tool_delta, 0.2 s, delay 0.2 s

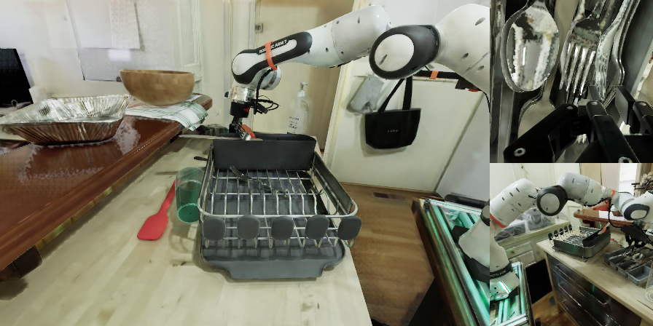R -35 347 848, -16 96 -24, -18 -27 -95, 24. Camera 397, 2 44 90, 100 -3 0

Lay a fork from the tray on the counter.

R500500505502499500501
